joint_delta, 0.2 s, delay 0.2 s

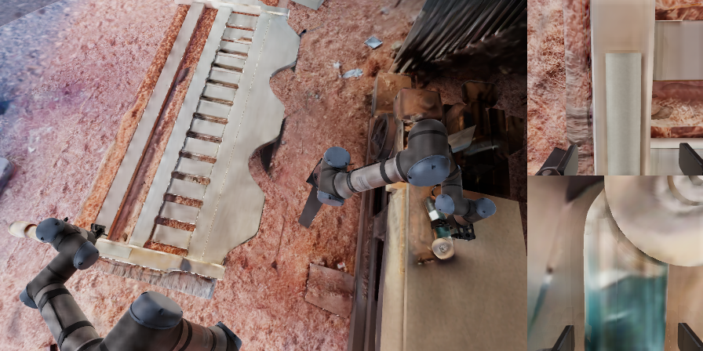R joints 111 -123 -107 -40 90 79, -592 -598 33, 0 0 -100, 85 53 0, 88. L joints -92 -111 -90 -67 89 -24, 620 355 230, 2 -3 -100, 37 -93 3, 87. Camera -63 185 1407, 23 -36 -90, -84 -55 0

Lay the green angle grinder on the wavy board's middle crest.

R498493499507500500499 L500500500500500500501
